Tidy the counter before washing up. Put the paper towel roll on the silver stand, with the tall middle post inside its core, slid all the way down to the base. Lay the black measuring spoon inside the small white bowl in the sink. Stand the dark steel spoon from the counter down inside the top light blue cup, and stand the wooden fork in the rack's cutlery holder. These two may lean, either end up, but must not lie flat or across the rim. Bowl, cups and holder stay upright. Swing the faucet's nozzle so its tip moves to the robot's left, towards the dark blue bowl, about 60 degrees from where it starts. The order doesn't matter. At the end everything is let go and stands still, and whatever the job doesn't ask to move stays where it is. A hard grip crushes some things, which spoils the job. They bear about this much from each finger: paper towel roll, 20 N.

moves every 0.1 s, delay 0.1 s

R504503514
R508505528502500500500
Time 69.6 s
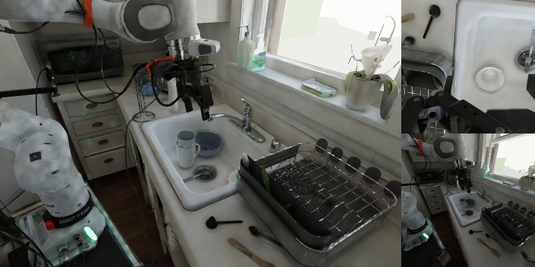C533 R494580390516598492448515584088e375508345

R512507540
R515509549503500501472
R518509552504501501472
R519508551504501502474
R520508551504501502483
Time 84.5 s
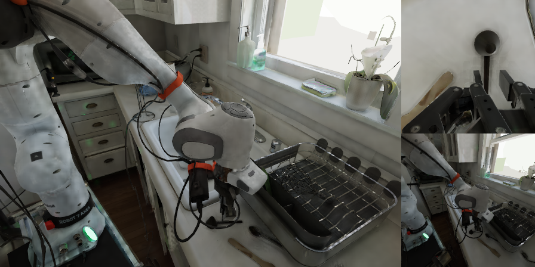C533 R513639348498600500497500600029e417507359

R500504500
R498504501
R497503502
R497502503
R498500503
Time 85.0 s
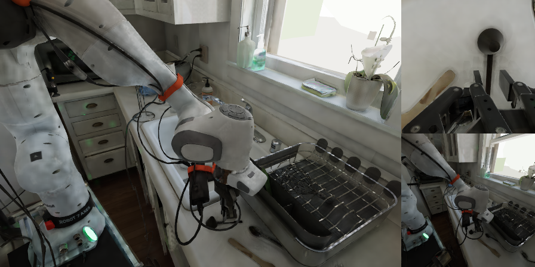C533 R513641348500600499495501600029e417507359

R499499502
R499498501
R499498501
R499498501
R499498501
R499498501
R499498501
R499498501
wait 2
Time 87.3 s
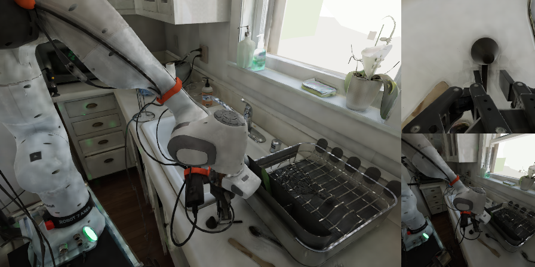C533 R511644350500600501497499600029e418507360

R505514497
R505514497
R505513497
R505511497
R505509496
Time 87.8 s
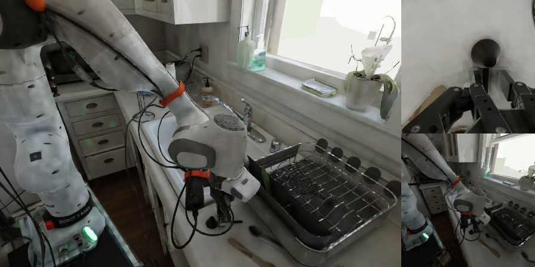C533 R511647350500600501497499600029e420508361

R505508496
R505507496
R505506497
R504504498
R503503498
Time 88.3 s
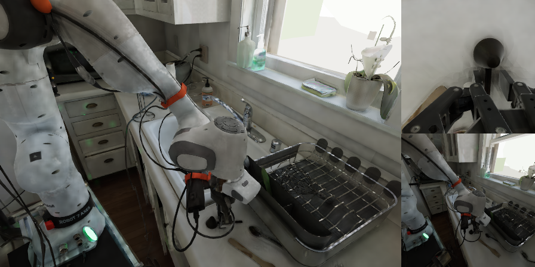C533 R512648349500600500496500600029e422508362

R502503499
R501503499
R501502499
R500501499
hold
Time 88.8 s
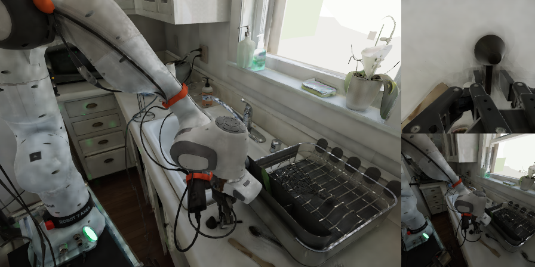C533 R512648349501600500495500600029e422508362

hold
R499501499500499501471
R499501499500500501471
R499501499500500501474
R497498499500500501483
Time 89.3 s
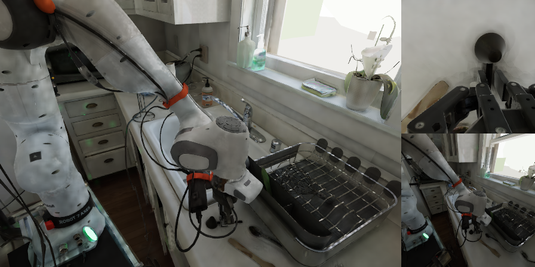C533 R513648349501600500495500600013e423508362

R497498499500500501492
R496498499500500501493
R496498499500500501493
R496498499500500501493
R496498499
R496498499
R496498499
R496498499
R496498499
R496498499
R496498499
R496498499
R496498499
R496498499
R496498499
R496498499
R487478504500501501493
R478459509500502500493
R473453522501504499493
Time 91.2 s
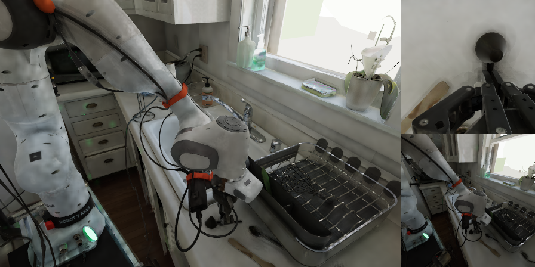C533 R512648349499600498494502600007e421508361

R471452535503506496493
R468458545504507495493
R474471537504505496493
R476479539503505496493
R478485541502506496493
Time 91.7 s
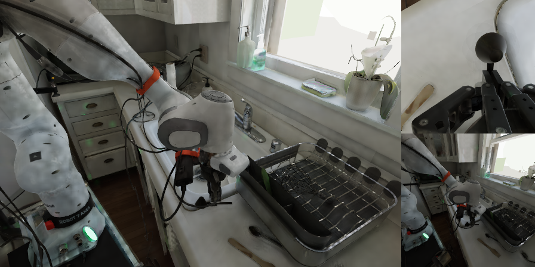C533 R505636358501600499499501600007e406505354

R478487547501507496493
R483489538501505497493
R485491540501505496493
R488493542501506496493
R488495548501507495493
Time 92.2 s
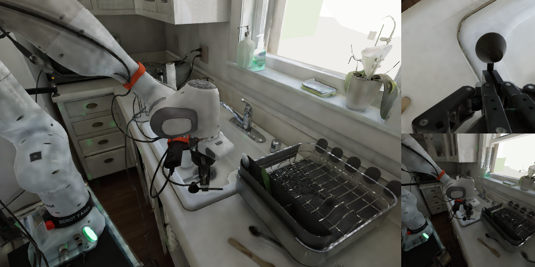C533 R499634371503600498505502600007e400504353

R492495539502505495493
R495498541502505494493
R498501543502506494493
R499503549501506494493
R500503540501505495493
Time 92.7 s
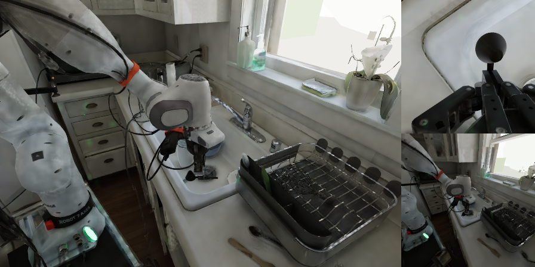C533 R497635385506600498510502599007e399504355

R504507541501505495493
R509510542501506495493
R513512547501507495493
R512509539501505496493
R518511540500505496493
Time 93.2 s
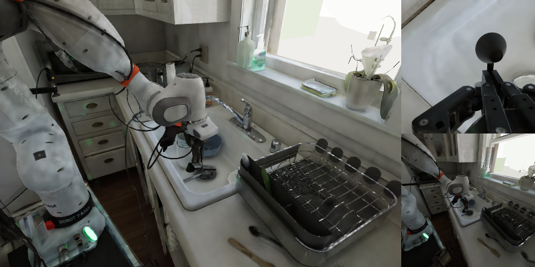C533 R496638399510599497516501599007e404504360

R523513541500506496493
R527515545500507495493
R523512537500505496493
R527515536500505496493
R532516535500505496493
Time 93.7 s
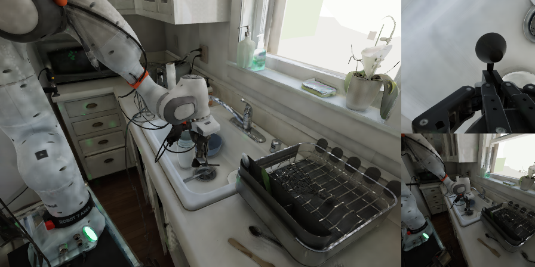C533 R502643410512599496521502598007e413506369

R537517538500506495493
R530513532500505495493
R533515531500505495493
R537517530500505495493
R543518531501505495493
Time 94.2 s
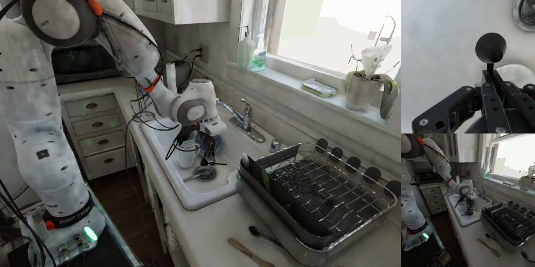C533 R511649418514599494526502596007e423511377

R536513526501504495493
R538515524500504495493
R541516523500505495493
R547517523500506494493
R539513519500505495493
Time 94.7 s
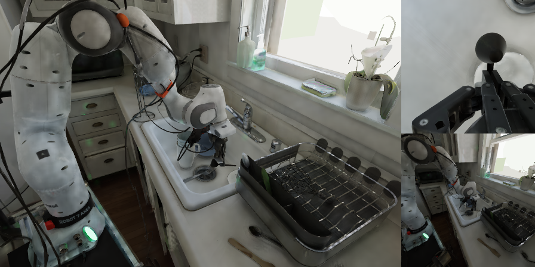C533 R522656424517598492531502595007e433517385

R542515516500505495493
R544516514500505494493
R547516513500505494493
R541512512501505495493
R536513511501504495493
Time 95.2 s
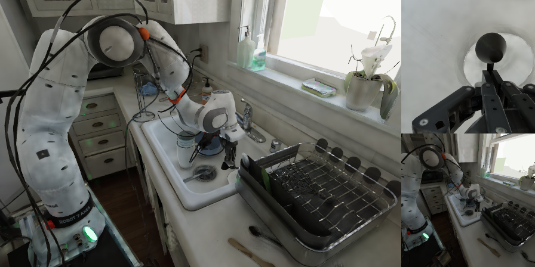C533 R534663426519598490535503594007e441525391

R531512510501504495493
R528511509501504495493
R525509509501504496493
R522507510501503496493
R520504510502503496493
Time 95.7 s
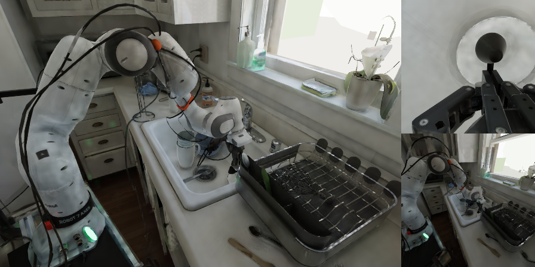C533 R542669426521597488538503593007e447532395

R518502509502503496493
R517501509502503496493
R517501508502503496493
R516501509502503496493
R514499509502502496493
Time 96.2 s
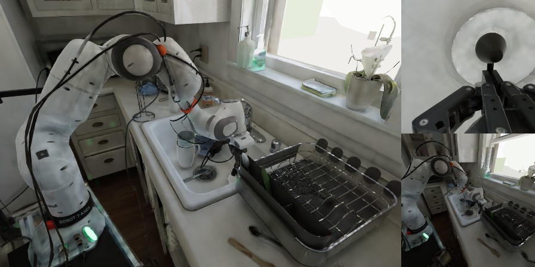C533 R545672426521597487539504592007e449536396

R512497509502502496493
R510495509502502497493
R509494509502502497493
R508493509502502497493
R508493509502502497493
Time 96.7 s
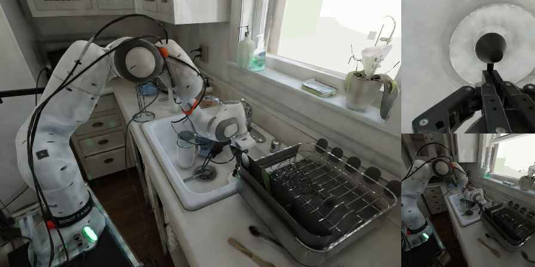C533 R547673426522597487540503592007e450537397

R506495508502501497493
R504497506
R501499503
hold
hold
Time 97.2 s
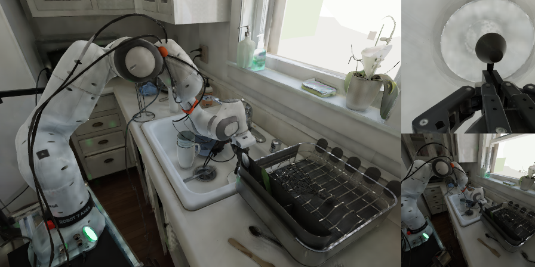C533 R549672428524596488541501591007e450537397

hold
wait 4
R501509501
R503518502
R503526502
R504529502
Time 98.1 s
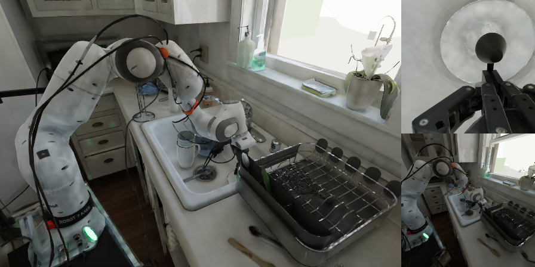C533 R549674428525596488541501591007e451539398

R504527502
R504522502
R505517502
R505512502
R504507502
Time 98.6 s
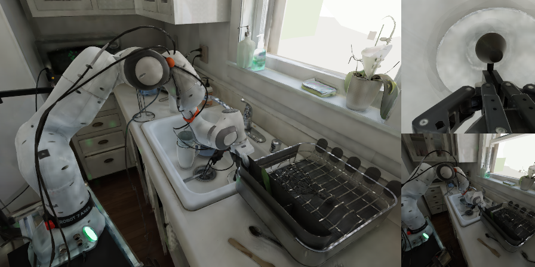C533 R549683428524596488540501592007e453544400

R503507501
R502507500
R501509500
R501509500
R501507500
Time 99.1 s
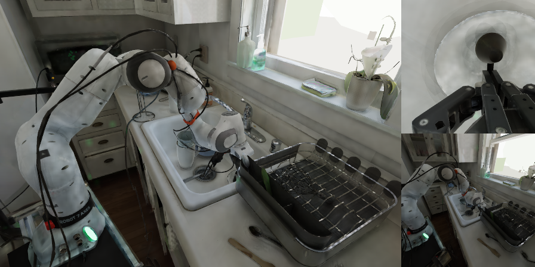C533 R549686428525596488540501592007e454546401

R502504500
R503502501
R503500501
R503500501
hold
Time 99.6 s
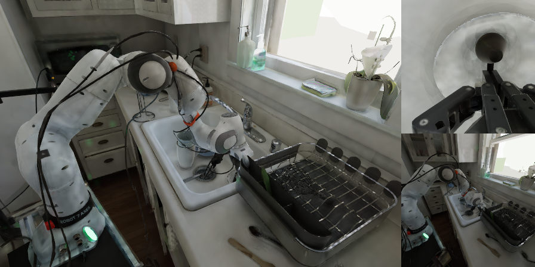C533 R548687428525596488540501592007e455547401

R501501500500501501514
R500501499500501501509
R500501499500501501509
hold
hold
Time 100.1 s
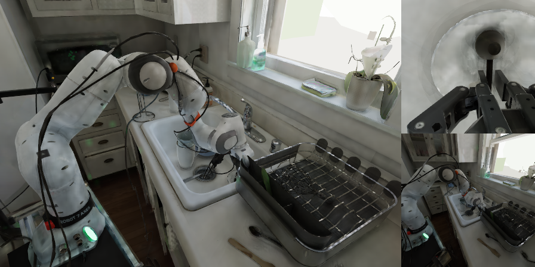C533 R549687428525596488541500591017e455547401

R498500500
R497500501
R497500501
R498499501
hold
hold
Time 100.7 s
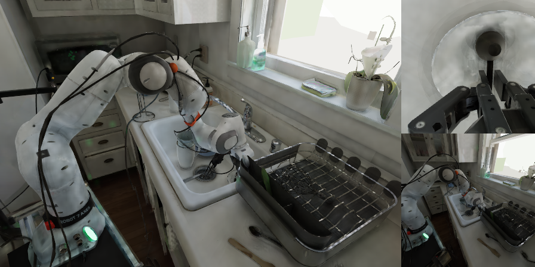C533 R549688428524596488541501591016e455547401

hold
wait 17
R485481495
R471462491
R455447484501500502521
R444438478501500503521
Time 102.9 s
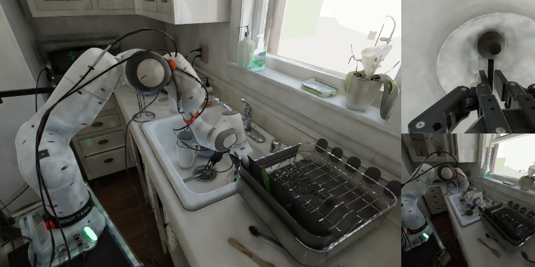C533 R548685428524596489542501591016e454545401

R438436468501501503519
R452454472500500502511
R452456468500500502500
R452457463499501502500
R450453456499501502500
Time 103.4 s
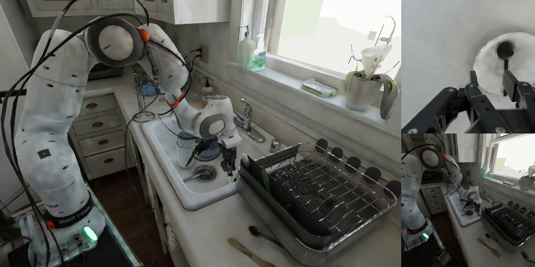C533 R530665421519598491544500590038e439523390

R450449450500501501500
R451446446500502501500
R454447441500503500500
R458449438500503499500
R467458443501503498500
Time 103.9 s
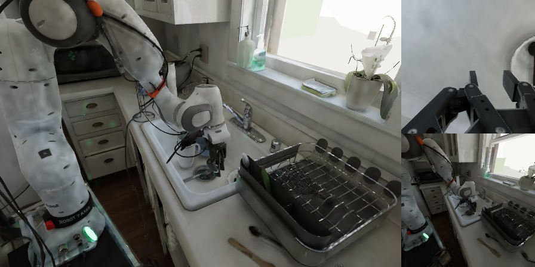C533 R515648403516598489547502588038e422510374

R474465448501504497500
R480471452501504497500
R487479465501503497500
R492482465500503497500
R496483463500502497500
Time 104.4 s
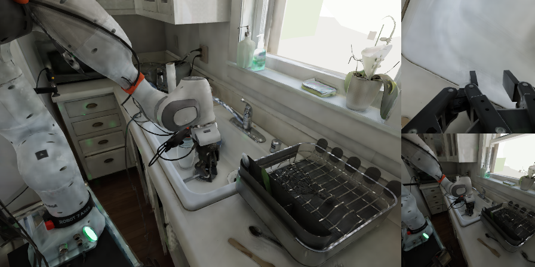C533 R506636385517598489551501586038e406505358

R498483457499503497500
R500486463499502497500
R502487461499501497500
R504488459499501496500
R506489454499501496500
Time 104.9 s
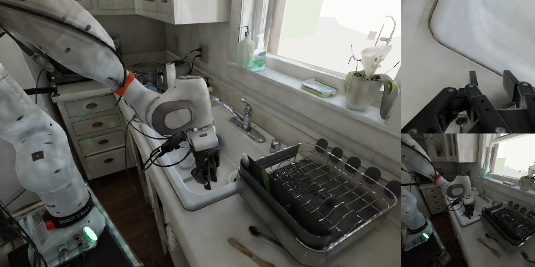C533 R505632371518598487555501583038e399504352

R506491462499501497500
R509493461498501496500
R512495460498501496500
R515497455498502495500
R516497463498501495500
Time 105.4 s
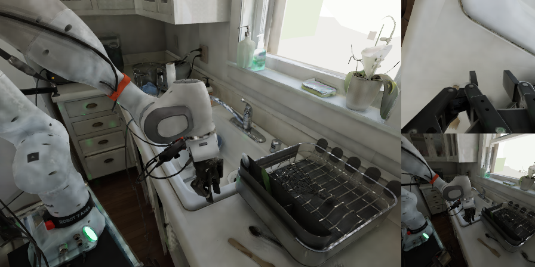C533 R506630356519597484559502581038e395505349

R522500463498501494500
R527503462497501494500
R530507460497501494500
R530509463496501494500
R530514469496501495500
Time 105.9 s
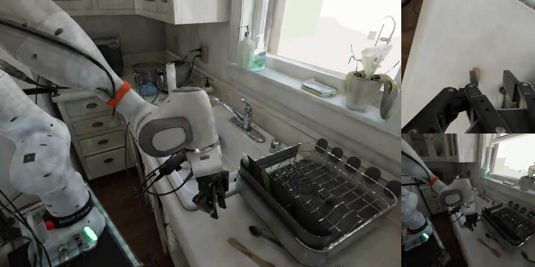C533 R509630343522596482562500578038e396505349

R529517476496500495500
R528518481496500495500
R526518483496500496500
R524515485496501496500
R523513487497501496500
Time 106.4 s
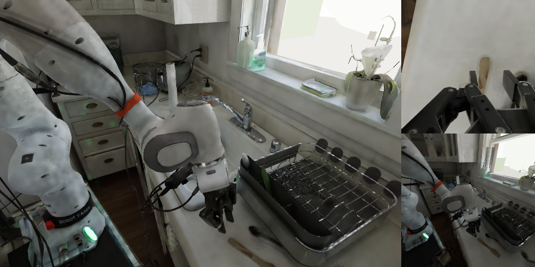C533 R513635336524595479563501577038e404505352

R522510488497501495500
R521509489497501495500
R519509489498501495500
R519509489498501496500
R517507490498501496500
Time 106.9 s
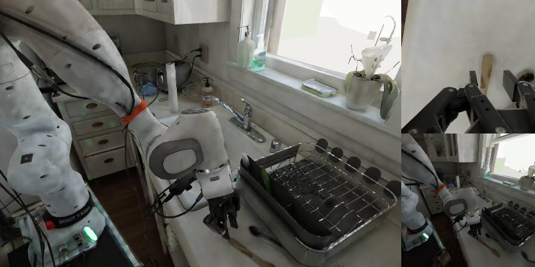C533 R516638334525594477564501576038e410505354

R516505492498501496500
R515503494498500496500
R514502495499500497500
R514501495499500497500
R514501495499500497500
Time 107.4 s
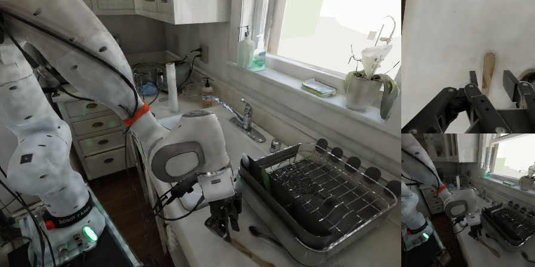C533 R517639333526594476565502576038e412506354

R512502496
R508503498
R504502500
R502501501
R500499502
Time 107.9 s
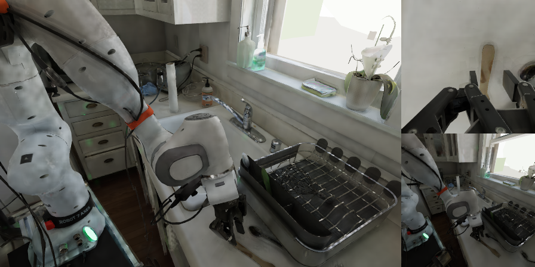C533 R520640331528593475565501576038e415506355

R499498502
R498498501
R498498501
R498498501
R498498501
R498498501
R498498501
R498498501
R498499501
R498499500
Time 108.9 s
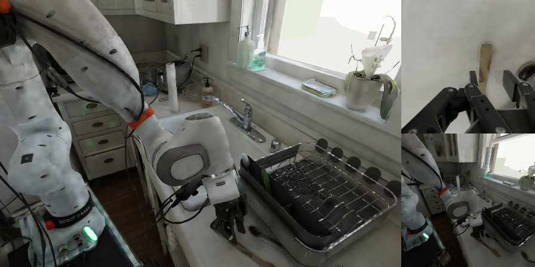C533 R521640332528593475565501576038e416506356

R497500500
R497500500
R497501500
R497501500
R498501500
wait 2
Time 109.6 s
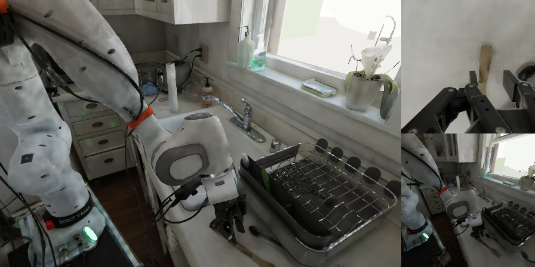C533 R520640332528593475565500576038e415506355

hold
R499507499
R498512499500499500500
R498516499
R500518500
R503517500
R506517500
R507516499
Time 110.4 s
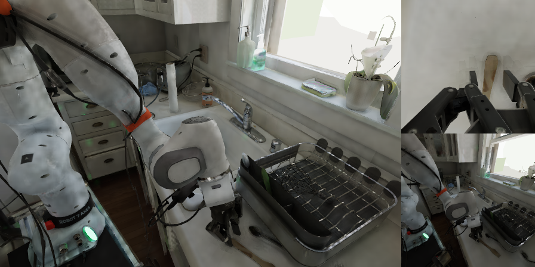C533 R518643332527593475565502576038e416507356

R507515499
R507514499
R507513499
R508512499
R508512498
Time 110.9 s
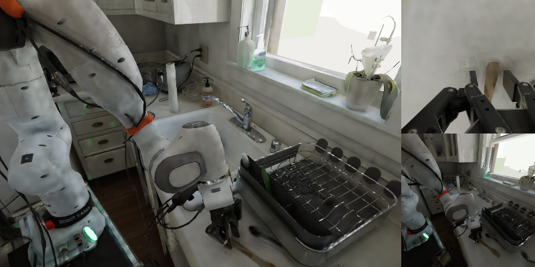C533 R518646332527593475565502576038e419507357

R508510498
R508509498
R508507498
R508506498
R508506498
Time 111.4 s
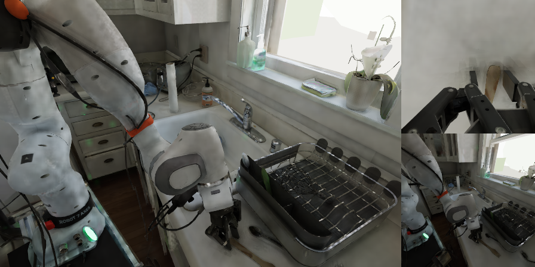C533 R517647332527593475565502576038e421508357

R508506499
R507506498
R506504498
R505502497
R503501498
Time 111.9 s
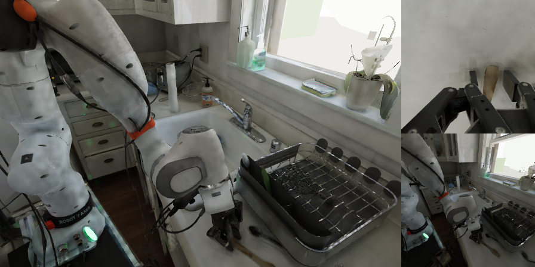C533 R519648332528593476564500576038e423508358

hold
hold
hold
R499501501500500500462
R499501501500500500462
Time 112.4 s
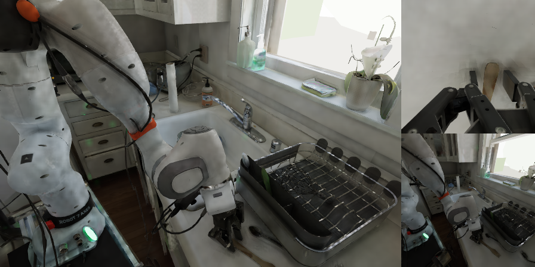C533 R520648332529593476564500577037e423509358

R499501500500500501465
R498502500500500501474
R497502501500500501483
R497502502500499501483
R497502502500499501483
